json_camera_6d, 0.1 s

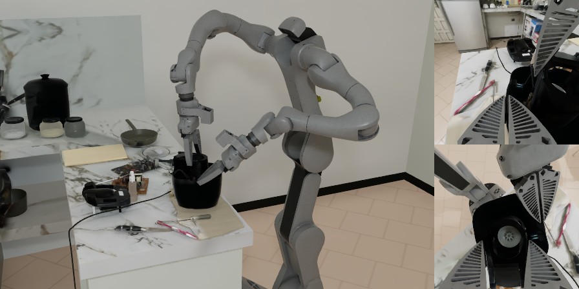R -89 50 1868, 9 92 37, -34 38 -86, 86. L -60 137 1794, -76 62 17, -7 -34 94, 4. Camera 887, 0 -94 -34
{"right": {"position": [-0.089, 0.050, 1.868], "rotation": [0.937, 0.048, -0.347, -0.338, 0.382, -0.860], "gripper": 0.086}, "left": {"position": [-0.060, 0.137, 1.794], "rotation": [-0.642, -0.704, -0.305, -0.067, -0.344, 0.936], "gripper": 0.004}}

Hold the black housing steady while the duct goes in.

{"right": {"position": [-0.093, 0.058, 1.871], "rotation": [0.940, 0.058, -0.336, -0.332, 0.383, -0.862], "gripper": 0.046}, "left": {"position": [-0.060, 0.137, 1.794], "rotation": [-0.642, -0.704, -0.305, -0.067, -0.345, 0.936], "gripper": 0.000}}
